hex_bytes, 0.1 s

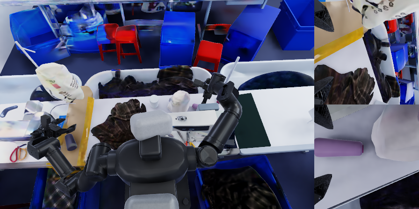R 333 1225 740, -11 99 2, 37 3 93, 92. L -607 1110 529, 37 57 73, 90 -3 -43, 92. Camera 1308, -2 86 51, 100 2 0

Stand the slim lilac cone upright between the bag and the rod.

81F7E57F8825831804000800800800800800800000
